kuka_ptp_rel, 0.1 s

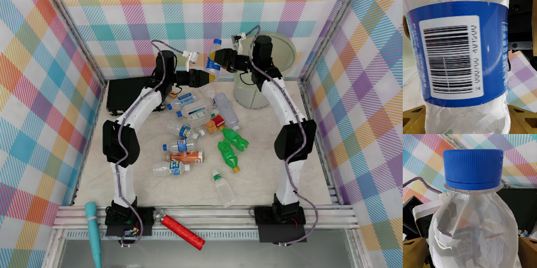R joints 13 118 117 -10 -57 41, 514 -45 375, 35 93 -11, 56 -30 -77, 74. L joints -21 118 108 -5 60 -30, 461 -29 329, 13 -98 -13, -71 -19 68, 56. Camera -159 -1 970, 50 1 -87, 0 -100 -2

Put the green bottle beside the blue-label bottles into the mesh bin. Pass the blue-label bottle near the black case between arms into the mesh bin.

R: PTP_REL {A1 0.06, A2 0.05, A3 0.03, A4 0.01, A5 0.44, A6 0.06}
R: GRIP(34.4)
L: PTP_REL {A1 0.00, A2 0.03, A3 0.18, A4 -0.16, A5 -0.07, A6 0.15}
L: GRIP(34.0)
